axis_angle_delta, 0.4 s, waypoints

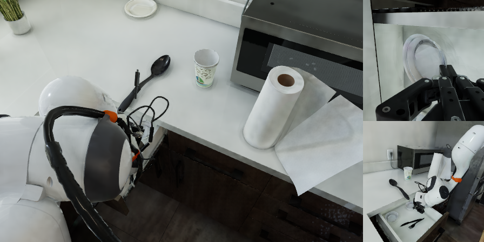R 546 298 -103, 64 1 -77, -77 -6 -64, 6. Camera 164 -146 794, 49 30 -82, 52 -85 0

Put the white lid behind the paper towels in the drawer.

position: 1.2 0.4 -1.2; rotation: 0.90 0.15 0.40 1.2; gripper: 2.6
